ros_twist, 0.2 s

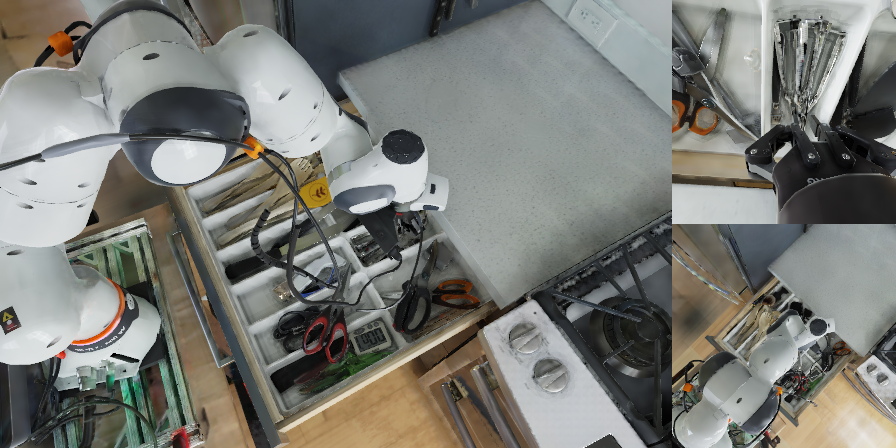R 627 14 -121, 17 3 -99, -17 98 0, 26. Camera 299 -345 783, 18 41 -89, 92 -39 1

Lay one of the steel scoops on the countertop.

twist: {linear: {x: 0.000, y: 0.000, z: -0.002}, angular: {x: 0.00, y: 0.00, z: 0.00}}
gripper: {position: 0.027}
